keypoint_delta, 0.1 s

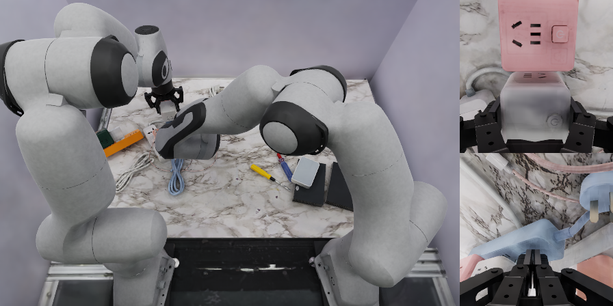R -207 890 648, -48 78 41, -47 17 -87, 1. L -231 863 705, 1 100 -7, 97 0 24, 55. Camera 949, 0 86 51, 100 0 0

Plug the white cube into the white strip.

R501504499499503495503501503 L500497500487500497512500504
